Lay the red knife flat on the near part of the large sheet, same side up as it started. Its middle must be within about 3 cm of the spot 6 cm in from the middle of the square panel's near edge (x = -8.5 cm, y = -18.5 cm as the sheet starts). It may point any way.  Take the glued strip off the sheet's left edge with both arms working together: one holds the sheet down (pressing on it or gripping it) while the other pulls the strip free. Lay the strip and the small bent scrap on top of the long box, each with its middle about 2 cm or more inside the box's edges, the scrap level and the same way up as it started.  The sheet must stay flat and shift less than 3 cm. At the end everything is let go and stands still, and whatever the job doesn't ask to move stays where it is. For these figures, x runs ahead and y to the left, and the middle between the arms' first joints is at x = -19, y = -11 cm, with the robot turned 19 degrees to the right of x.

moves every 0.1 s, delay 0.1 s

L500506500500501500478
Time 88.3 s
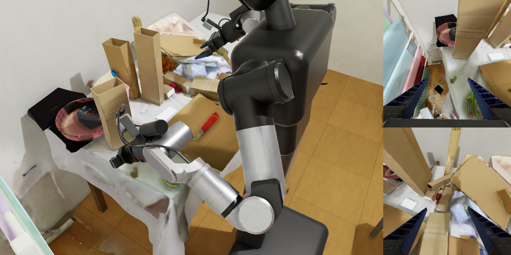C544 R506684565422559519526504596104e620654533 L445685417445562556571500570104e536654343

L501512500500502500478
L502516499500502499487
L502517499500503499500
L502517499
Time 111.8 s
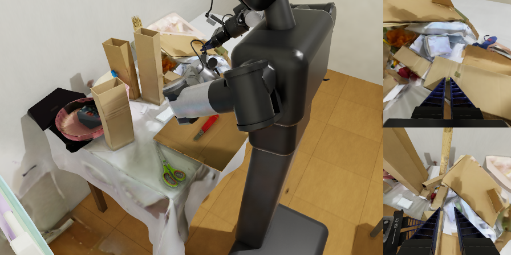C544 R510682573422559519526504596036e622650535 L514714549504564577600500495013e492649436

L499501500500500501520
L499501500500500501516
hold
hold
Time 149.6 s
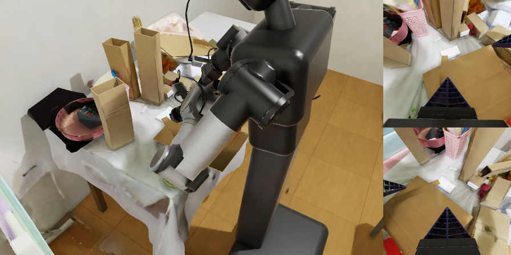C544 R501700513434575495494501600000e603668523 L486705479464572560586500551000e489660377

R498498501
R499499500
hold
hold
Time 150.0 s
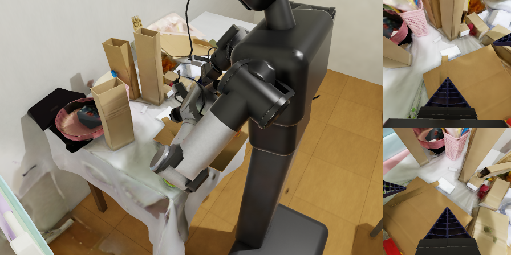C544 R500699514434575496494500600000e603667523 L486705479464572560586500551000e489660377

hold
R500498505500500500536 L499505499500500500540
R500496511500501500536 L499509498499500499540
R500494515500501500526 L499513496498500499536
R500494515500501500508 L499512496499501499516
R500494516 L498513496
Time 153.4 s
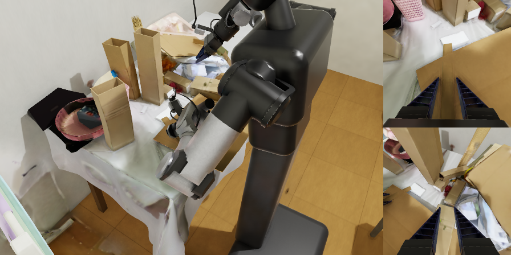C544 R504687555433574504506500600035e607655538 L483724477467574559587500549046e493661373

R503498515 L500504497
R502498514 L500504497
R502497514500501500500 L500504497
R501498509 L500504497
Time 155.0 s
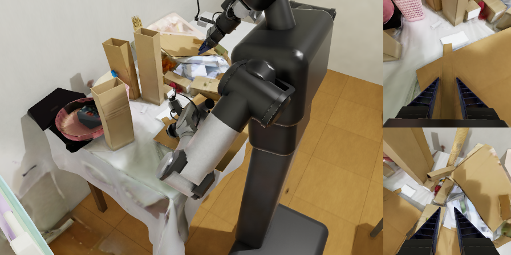C544 R507685569433574507511500599035e607652541 L483724477467574559587500549046e493661373

R501499505 L500504497
R501498506501501500500 L500504497
R500498505 L500504497
R500498506 L500504497
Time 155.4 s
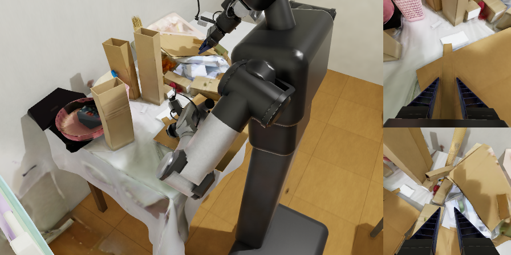C544 R507685571433574508511500599035e607652541 L483724477467574559587500549046e493661373

R501499506 L500504497
R501499504 L500504497
R500499502 L500504497
L500504497
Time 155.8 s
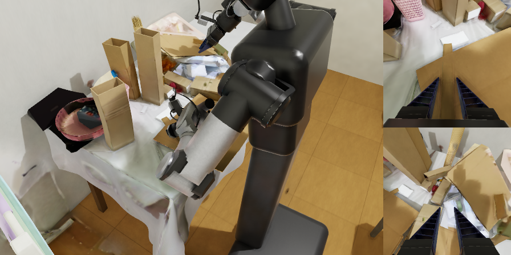C544 R508685573433574508512499599035e607651541 L483724477467574559587500549046e493661373

L500504497
L500504497
L500504497
L500504497
L500504497
L500504497
L500504497
L500504497
L500504497
L500504497
L500504497
L500503497
L500502497
L500502497499500500460
L500502497499500500460
L500502497499500500468
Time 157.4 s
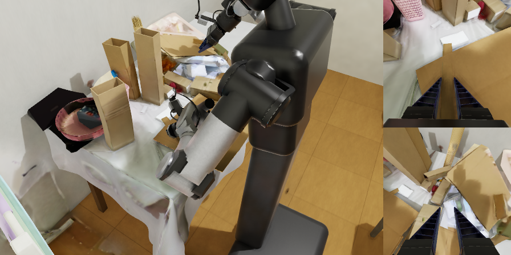C544 R508684573433574508512499599035e607651541 L483724477467574559587499549030e493661373

L500502497499499500474
L500502497499499500474
L500502498499500500474
L500501498
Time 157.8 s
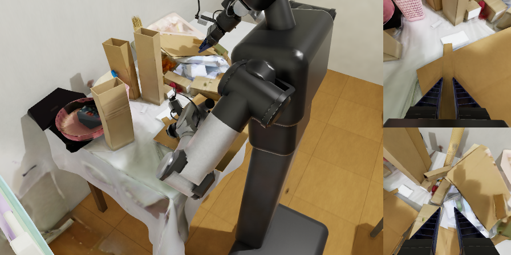C544 R508684573433574508512499599035e607651541 L483724476467574559587500549027e493661373

L500500498
L500498498
L500497499
L500493501
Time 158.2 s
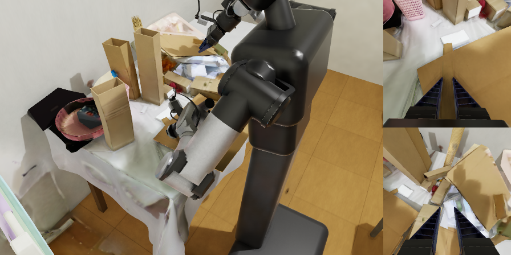C544 R508684573433574508512499599035e607651541 L483724476467574558587500549027e493661373

L500489502
L498485507
L496483510
L495482512
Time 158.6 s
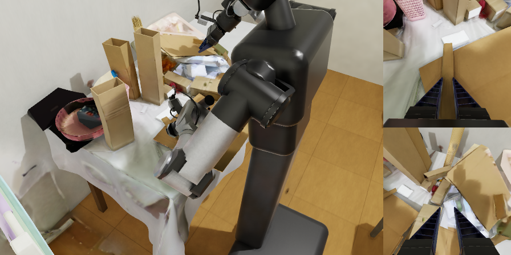C544 R508684573433574508512499599035e607651541 L482721475467575557587500549027e492660373

L496484511
L497489508
L499494505
L500496504
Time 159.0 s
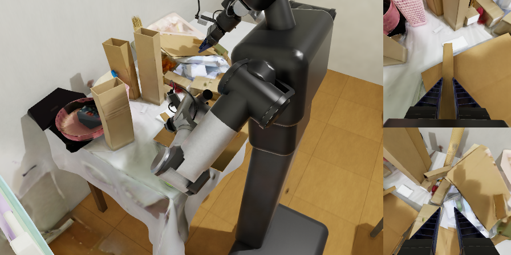C544 R508684573433574508512499599035e607651541 L481718477467575557587500549027e490660375

L500496504
L500496504
L500496504
L500496503
L500497502
L500499502
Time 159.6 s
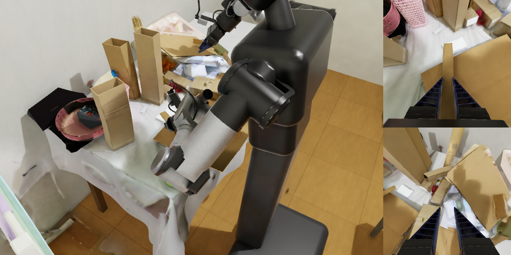C544 R508684573433574508512499599035e607651541 L481717478467575558587500549027e490660375

hold
hold
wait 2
L502496504500502500490
L504493509501504500490
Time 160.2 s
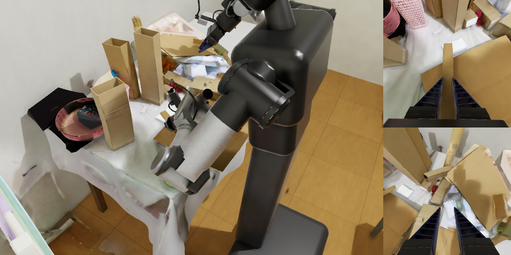C544 R508684573433574508512499599035e607651541 L481717479467574558587500548027e490660376

L505491511501505500490
L506490511501506500490
L506490512501506500490
L506490511501505500490
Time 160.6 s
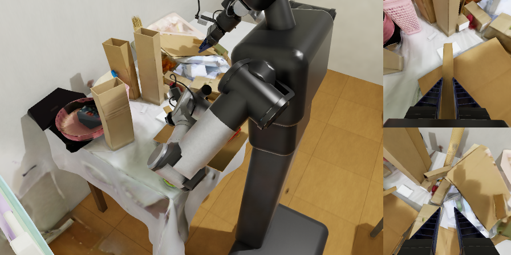C544 R508684573433574508512499599035e607651541 L483713483472574561591500542027e487659378

L505493508501504500490
L506494508501504500490
L507493509501505500490
L508492511501505500490
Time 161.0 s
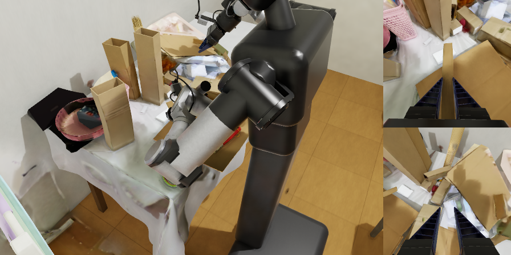C544 R508684573433574508512499599035e607651541 L485710486475573564593500536027e485657380

L508493512501505500490
L508493511501506500490
L507494511501506501490
L505495508501504501490e500501506
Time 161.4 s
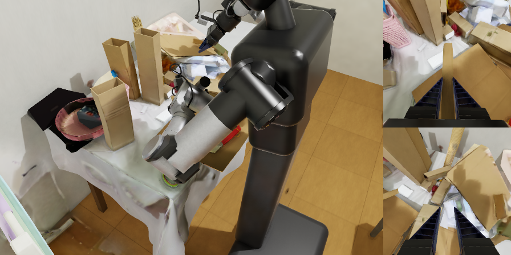C544 R508684573433574508512499599035e607651541 L488707491480572567596500529027e484656383

L508497509500504500490
L509497510500503499490
L509497511501504500490
L509498510500504500490
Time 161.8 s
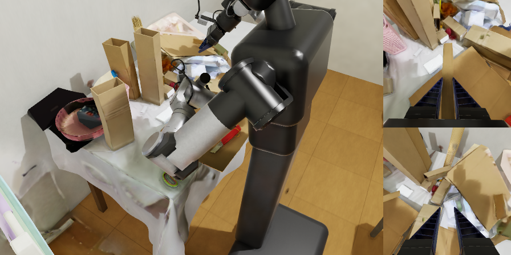C544 R508684573433574508512499599035e607651541 L491705495484571569597500523027e483657387

L510498510500504500490
L509497511500504500490
L507499507500503500490
L508499508501503500490
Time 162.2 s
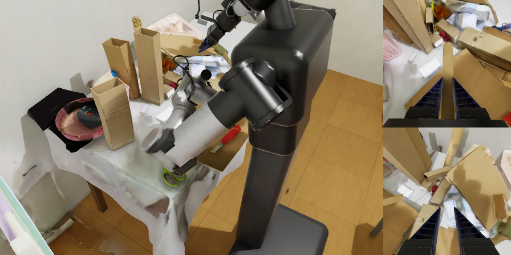C544 R508684573433574508512499599035e607651541 L495704500487570570598500518027e483657390

L510501509501503500490
L511500511500503500490
L510500511500503500490
L510500510500503500490
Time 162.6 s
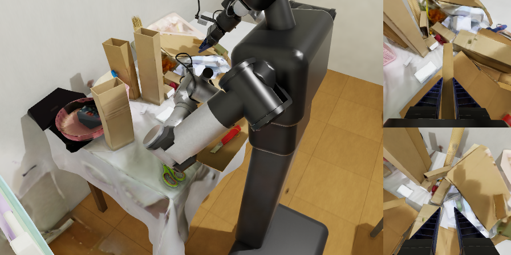C544 R508684573433574508512499599035e607651541 L498703504490570571599500514027e483657394

L511501510500503500490
L511500510501504500490
L511501510501503499490
L511502510500503499490e507506509
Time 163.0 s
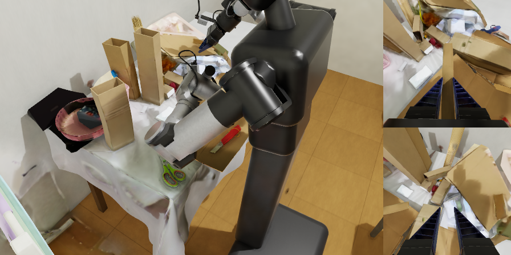C544 R508684573433574508512499599035e607651541 L502703508493569572600500509027e484658398

L512501510500503500490e507506510
L510502509500502500490
L510502509500502500490
L510501509500503500490
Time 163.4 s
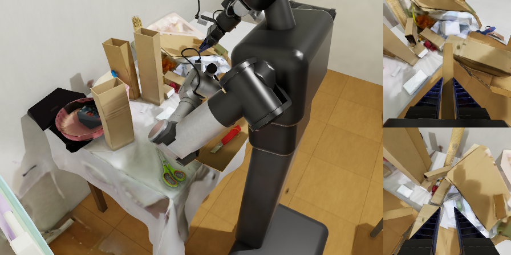C544 R508684573433574508512499599035e607651541 L507703512496568573600500505027e486660402

L510501510
L510502510500503500490
L511502510500503500490
L511502510500503500490
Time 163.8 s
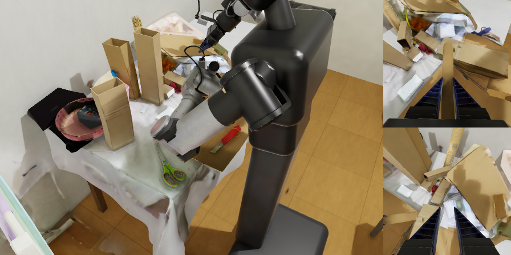C544 R508684573433574508512499599035e607651541 L511703516499568573600500501027e487660406

L512501510501503499490
L511502509501503499490
L510502509
L510501510500503500490
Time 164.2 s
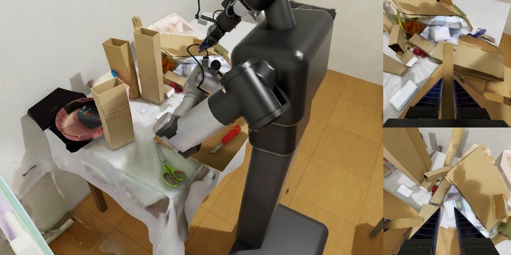C544 R508684573433574508512499599035e607651541 L515704521503567574600499497027e488660410

L511501510500503500490
L511502510500503500490
L511502510
L510502510500503500490
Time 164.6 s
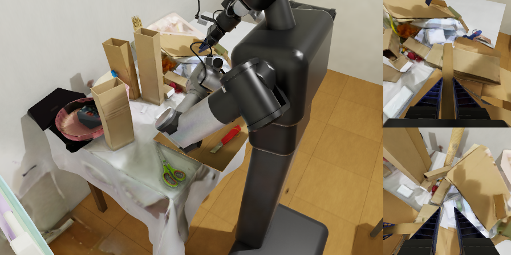C544 R508684573433574508512499599035e607651541 L519704525505567574600499493027e489660414

L511501510500503500490
L510501509500503500490
L511501509501503500490
L510502509501503500490
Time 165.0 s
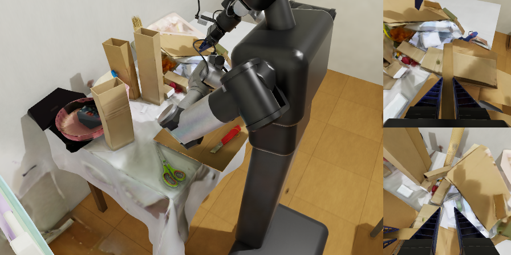C544 R508684573433574508512499599035e607651541 L523704529508566575599499489027e491659419

L511502510e500493512
L511502510500503500490e499492514
L511502510500504501490
L510502510500503500490
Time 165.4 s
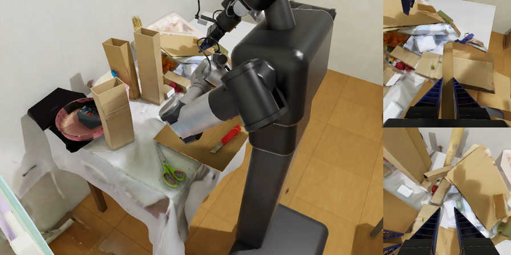C544 R508684573433574508512499599035e607651541 L527704533511565575599500485027e491658423

L510501508
L508505508500502500490
L508508508e500493511
L508509508500502500490e500492511
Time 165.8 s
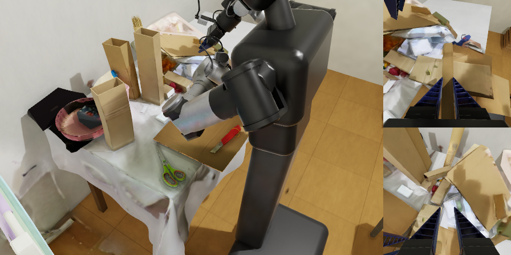C544 R508684573433574508512499599035e607651541 L531705537514565575598500482027e493657427

L509509508
L508510508500502500490
L508509509
L505506505
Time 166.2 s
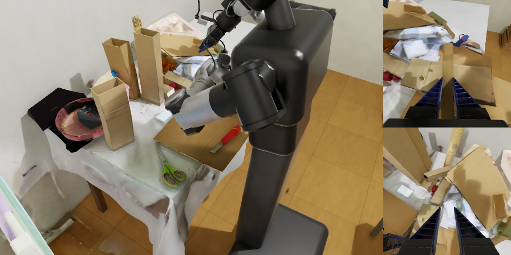C544 R508684573433574508512499599035e607651541 L534708541516564575598500479027e494655431

L503507503e499494506
L501511502e499494506
L500511501
L501508501
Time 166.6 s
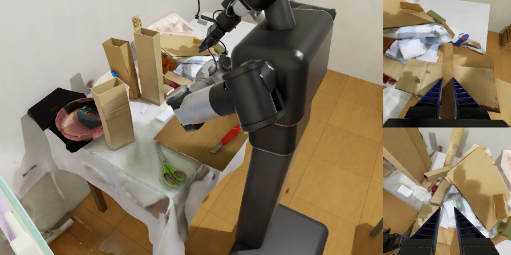C544 R508684573433574508512499599035e607651541 L535711543516564575598500479027e495654433

L502503500500500500518
L501502499500500500518
L502502499499501500516
L501502499
